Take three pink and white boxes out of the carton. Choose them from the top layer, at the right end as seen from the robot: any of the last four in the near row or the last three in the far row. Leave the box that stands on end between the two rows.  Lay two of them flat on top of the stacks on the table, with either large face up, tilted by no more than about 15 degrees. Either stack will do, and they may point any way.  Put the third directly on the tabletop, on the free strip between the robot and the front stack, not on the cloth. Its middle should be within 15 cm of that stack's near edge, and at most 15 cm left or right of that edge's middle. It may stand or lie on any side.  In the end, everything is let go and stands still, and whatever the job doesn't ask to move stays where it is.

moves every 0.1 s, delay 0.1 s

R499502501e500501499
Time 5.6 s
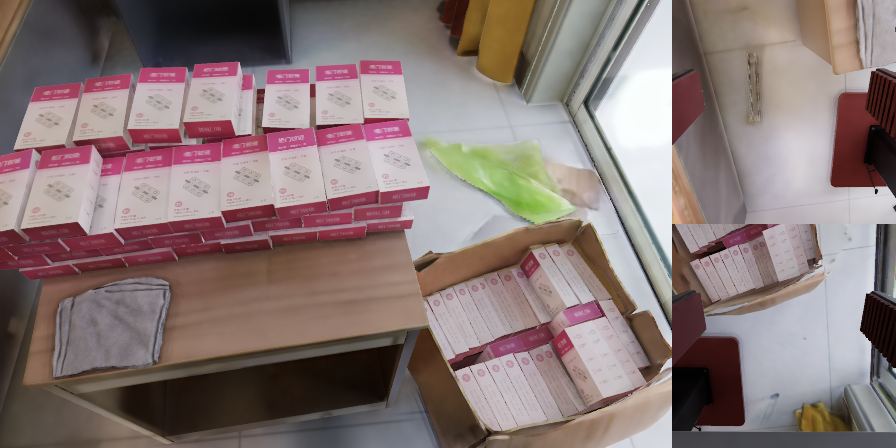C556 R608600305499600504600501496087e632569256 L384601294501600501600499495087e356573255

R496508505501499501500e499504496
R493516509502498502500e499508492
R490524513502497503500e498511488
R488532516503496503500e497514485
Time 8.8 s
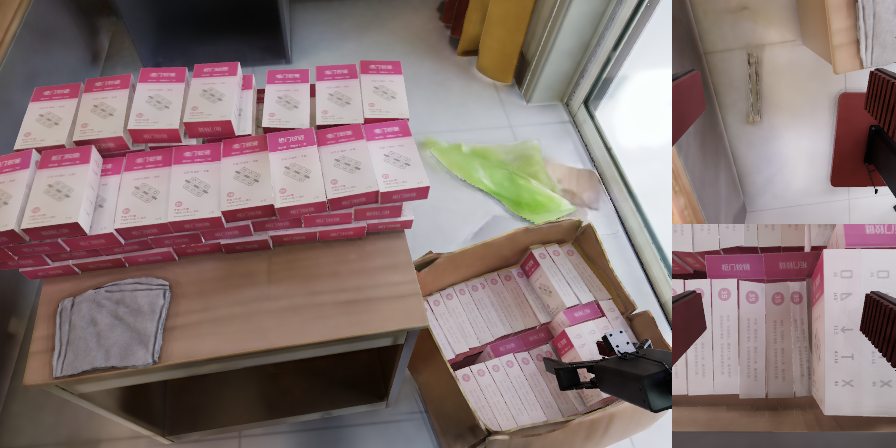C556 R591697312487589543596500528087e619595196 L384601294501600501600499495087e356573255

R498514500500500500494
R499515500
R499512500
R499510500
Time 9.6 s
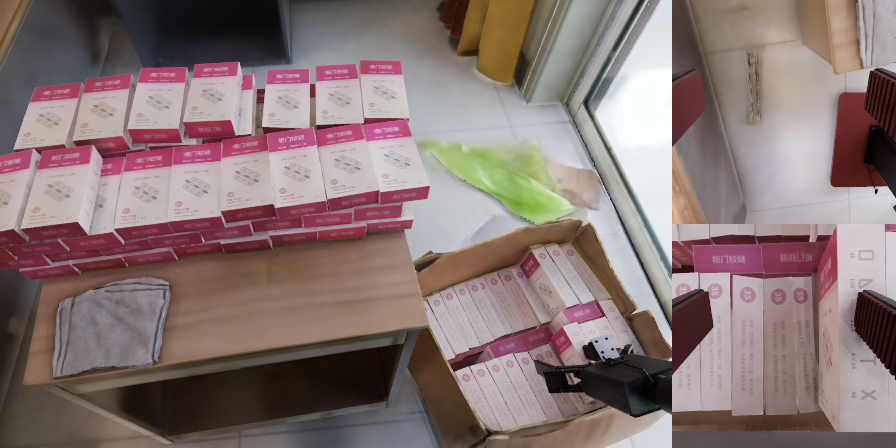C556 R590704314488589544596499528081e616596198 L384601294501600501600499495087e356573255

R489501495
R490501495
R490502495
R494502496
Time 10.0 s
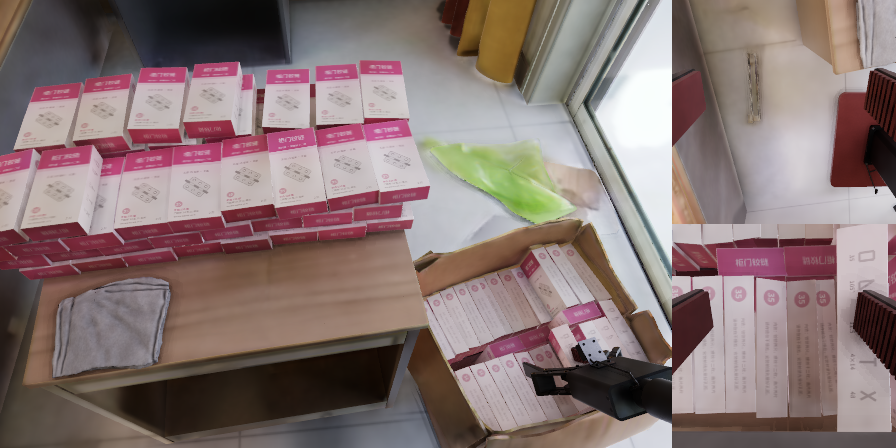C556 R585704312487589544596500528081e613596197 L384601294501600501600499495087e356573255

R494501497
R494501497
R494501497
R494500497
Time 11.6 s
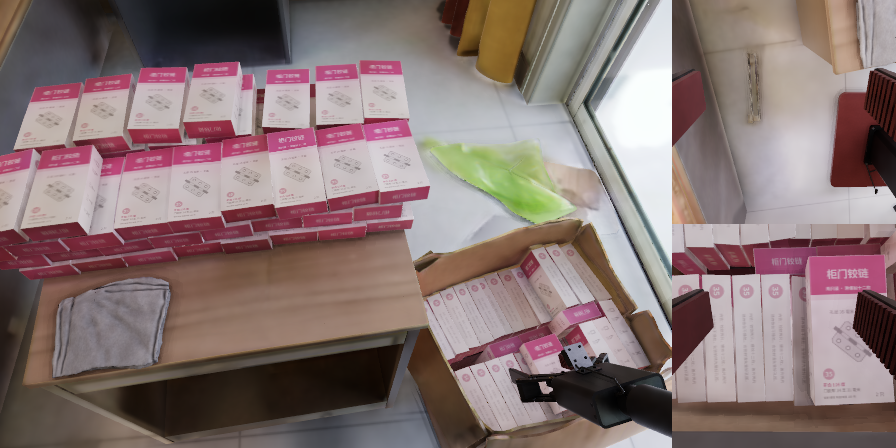C556 R578701309487589543596501528081e610596195 L384601294501600501600499495087e356573255

hold
R505503502
R510506503
R512508504
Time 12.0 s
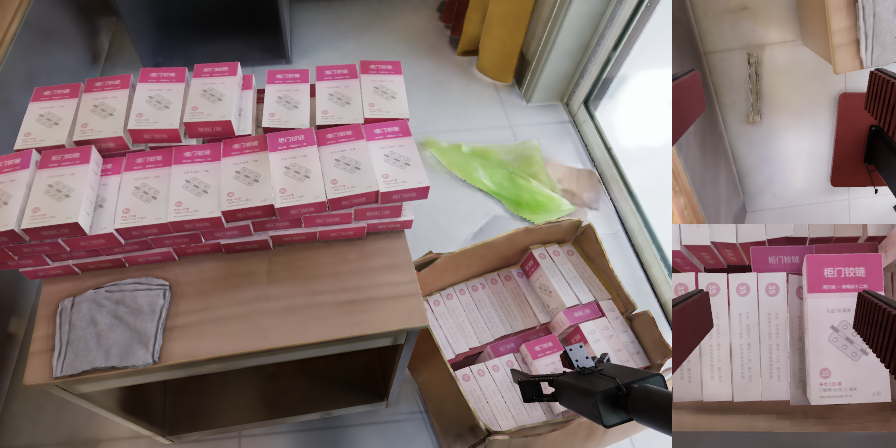C556 R579702309487589543596500528081e611596195 L384601294501600501600499495087e356573255

R510506503500499500500
R510506503
R511507504
R512507504500499500500
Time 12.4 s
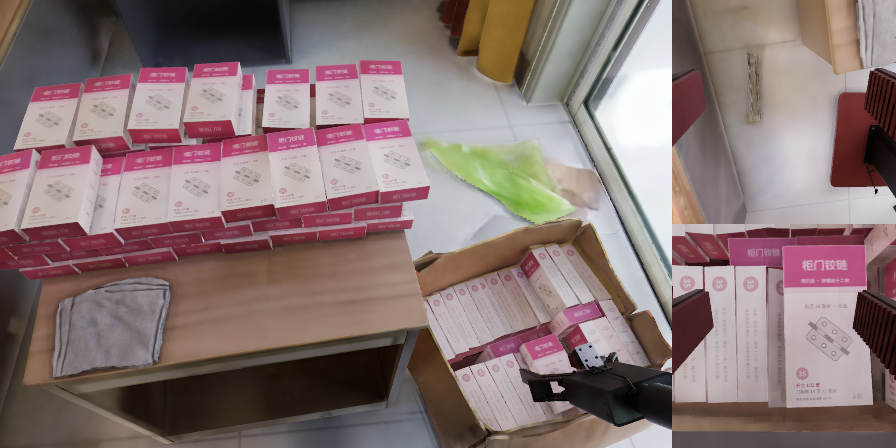C556 R584705310487589543596500529081e614596197 L384601294501600501600499495087e356573255

R510506503
R510507503
R509508503500499500500
R510509503
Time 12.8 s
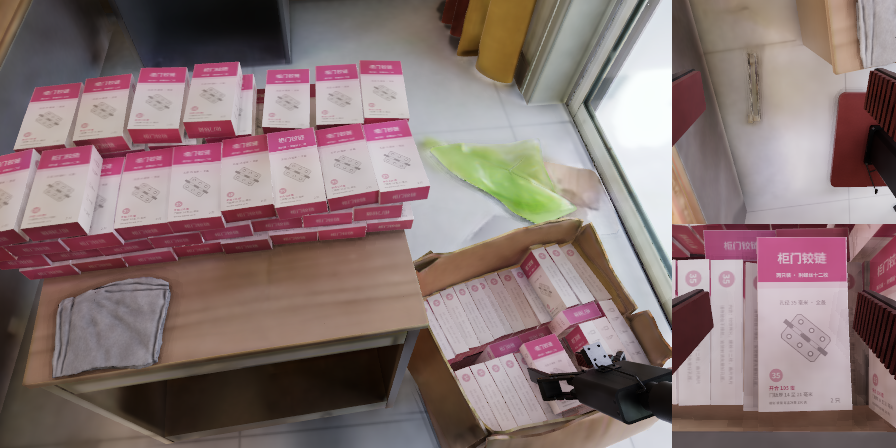C556 R588708311486589543595500530081e617595199 L384601294501600501600499495087e356573255

R508506503500499500500
R505507501
R503509501
R501511500
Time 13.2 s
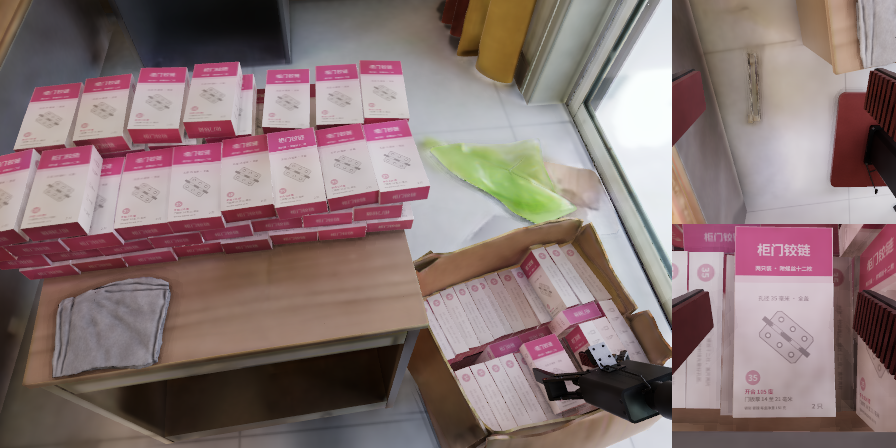C556 R591711312486589543595500531081e620595202 L384601294501600501600499495087e356573255

R500511501
R500511500
R500511500
R500507500500500500495
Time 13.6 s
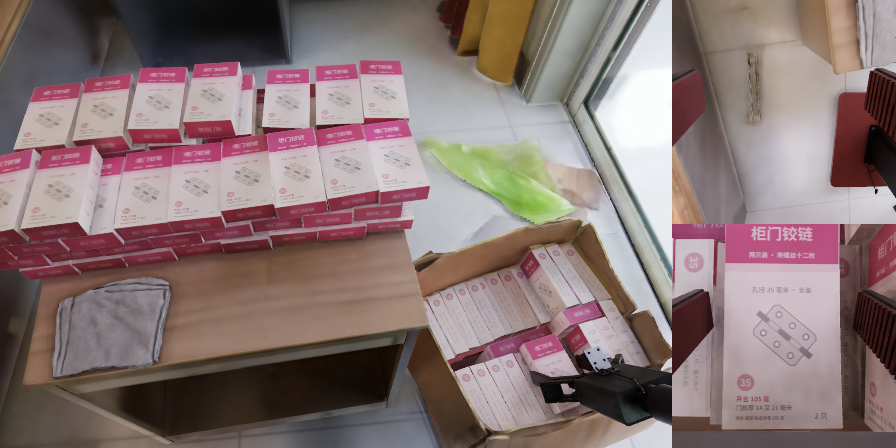C556 R591716312486589543595500532081e619595204 L384601294501600501600499495087e356573255

R500502500500500500495
R500500500500500500492
R500500500500500500492
R500500500500500500492
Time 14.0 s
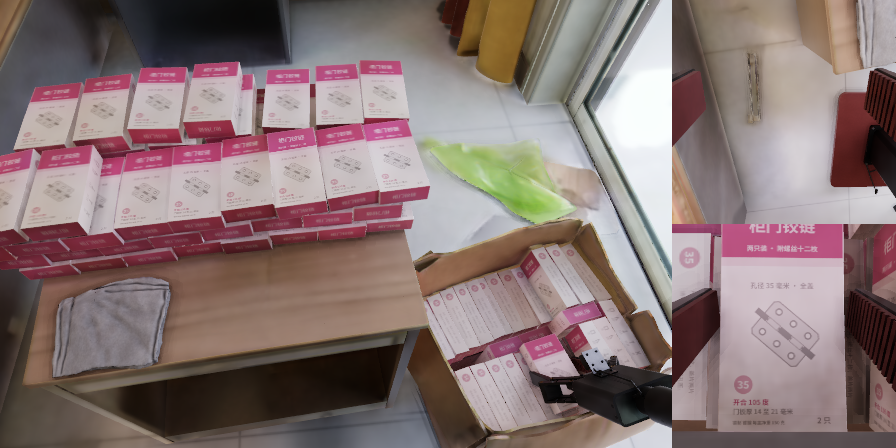C556 R591717312486589543595500532072e619595204 L384601294501600501600499495087e356573255

R500500500500500500492
R500500500500500500492
R500500500500500500492
R499500500500500500492
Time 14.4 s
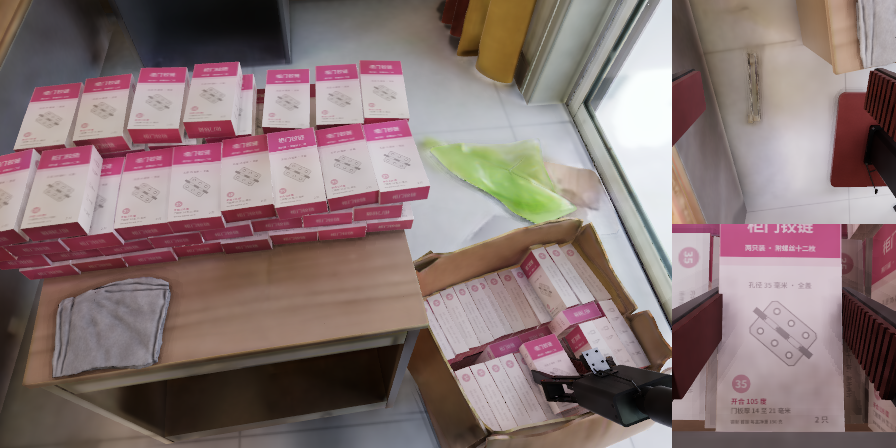C556 R591717312486589543595500532062e619595204 L384601294501600501600499495087e356573255

R500500500500500500492
R500500500500500500495
R500500500500500500495
R499494500500500500506
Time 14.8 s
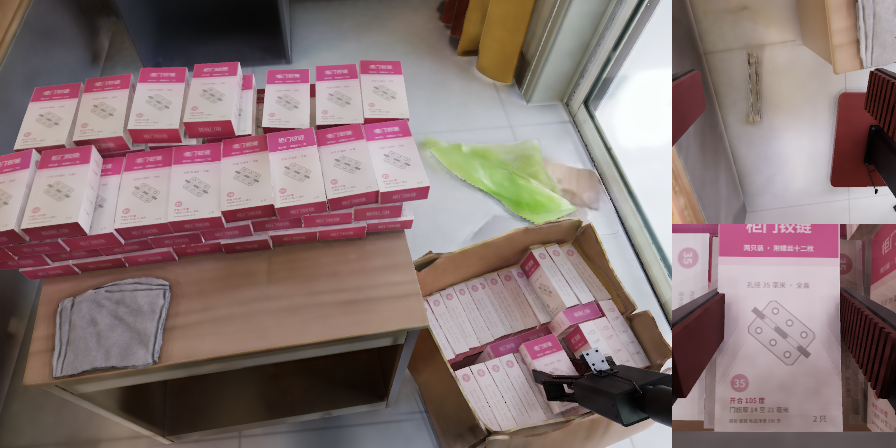C556 R591717312486589543595500532060e619595204 L384601294501600501600499495087e356573255

R499488499
R498486498
R499486499
R500485500
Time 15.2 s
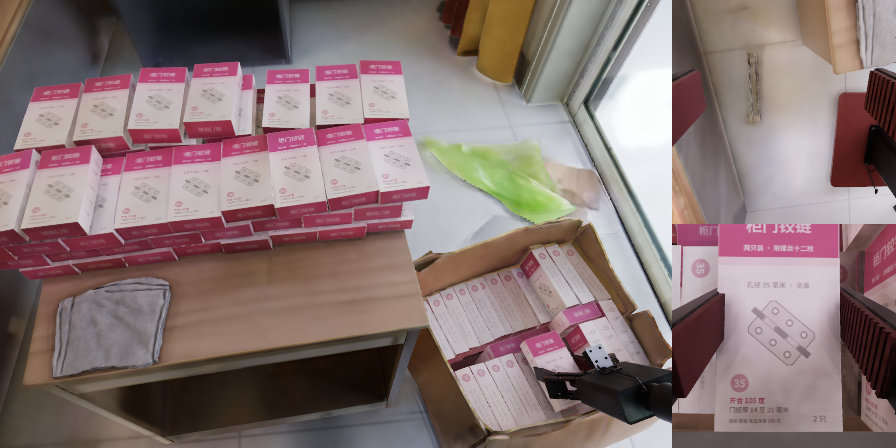C556 R591712312486589543595500532060e620595202 L384601294501600501600499495087e356573255

R499485499
R499490499
R500490499
R500487499
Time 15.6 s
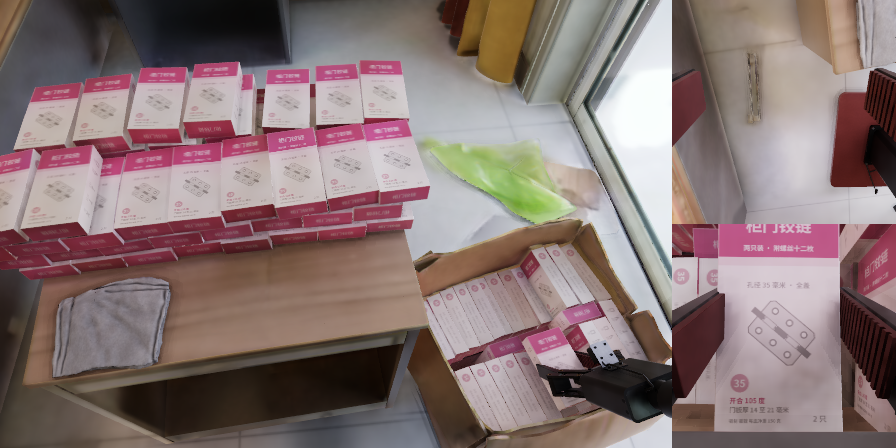C556 R590707312486589543595500532060e620595200 L384601294501600501600499495087e356573255

R499486500
R499486499
R499486499
R499486499
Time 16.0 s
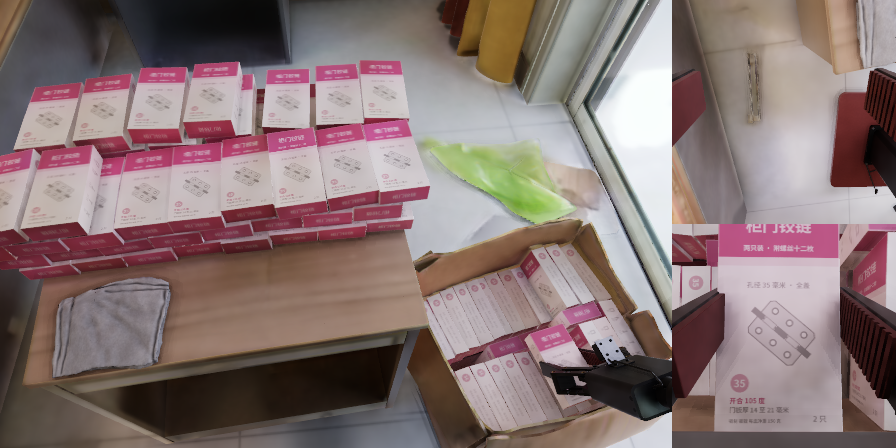C556 R590701311486589543595500532060e621595198 L384601294501600501600499495087e356573255

R500490500
R500495500
hold
hold
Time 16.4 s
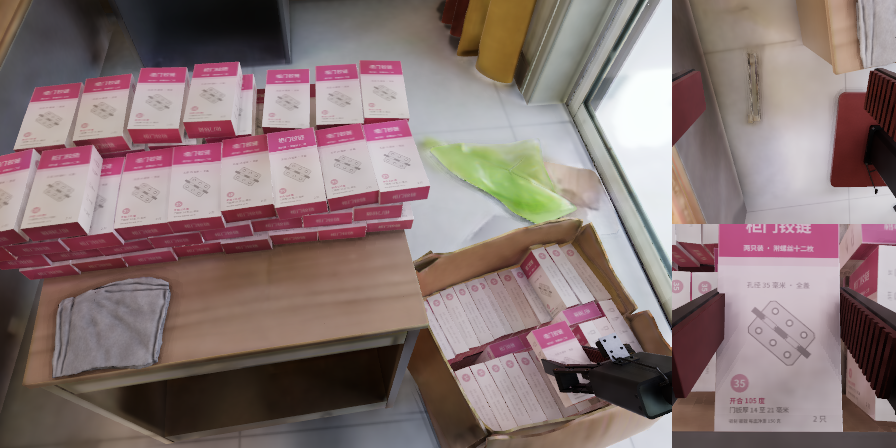C556 R589698311486589543595500532060e621595197 L384601294501600501600499495087e356573255

hold
hold
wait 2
R498498504e498501504
R490491516e491502514
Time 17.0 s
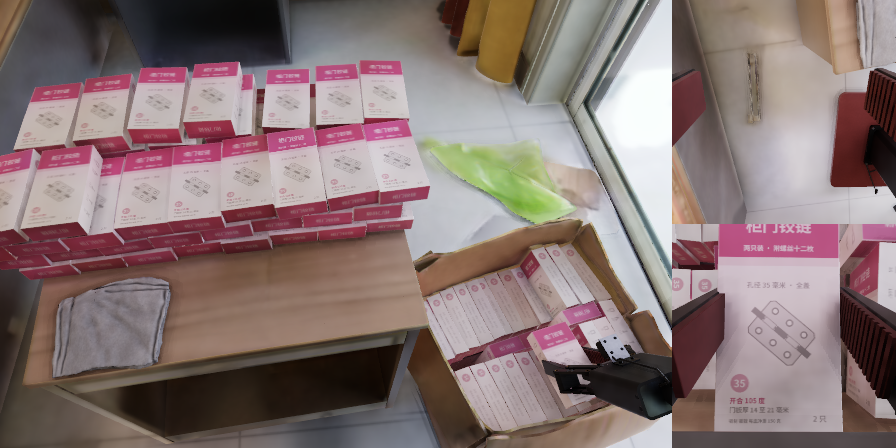C556 R589698311486589542595500532060e621595198 L384601294501600501600499495087e356573255

R480481532e482503528
R470469546500501500500e473503540
R462457555500502501500e465500550
R456445560500503501500e458494557
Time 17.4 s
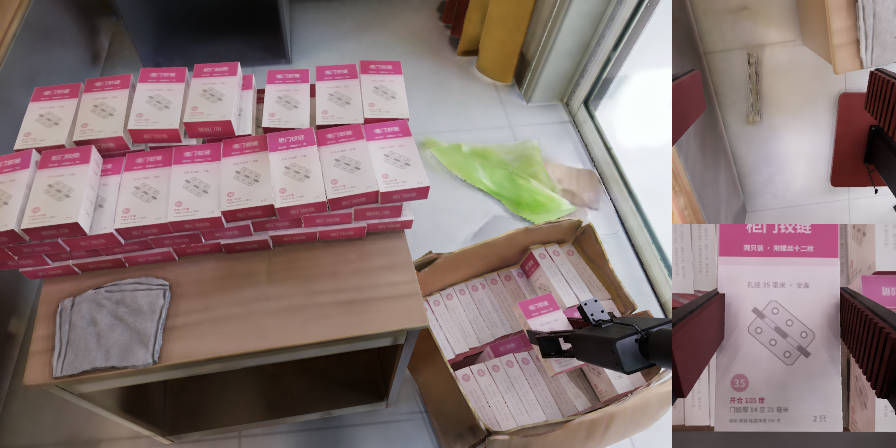C556 R581689324487590541595500530060e613595210 L384601294501600501600499495087e356573255

R452434560499504501500e453487562
R449424558499503501500e449479563
R449417550498504501500e447471560
R450412540498505502500e448464555
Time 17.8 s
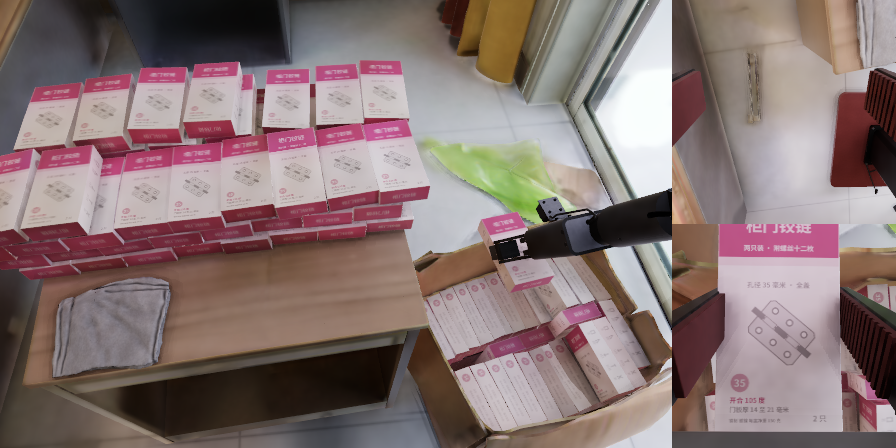C556 R564662349488591540597502524060e595589234 L384601294501600501600499495087e356573255

R452410530498505502500e451460547
R455412521498504502500e454457541
R462422511498504502500e460458531
R470434505498503502500e468463523
